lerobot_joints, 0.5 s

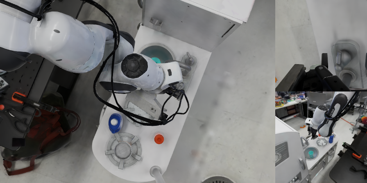R joints 7 74 0 -87 -15 183 -60, 708 115 110, 38 7 -92, -92 15 -37, 53. Camera 646 -46 1311, -4 9 -100, 91 41 0
{"j1.pos": 6.7, "j2.pos": 73.6, "j3.pos": 0.0, "j4.pos": -86.5, "j5.pos": -15.3, "j6.pos": 183.3, "j7.pos": -60.2, "grip.pos": 61}

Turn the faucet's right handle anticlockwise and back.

{"j1.pos": 4.5, "j2.pos": 87.4, "j3.pos": 4.6, "j4.pos": -66.1, "j5.pos": -16.8, "j6.pos": 176.1, "j7.pos": -66.1, "grip.pos": 51}
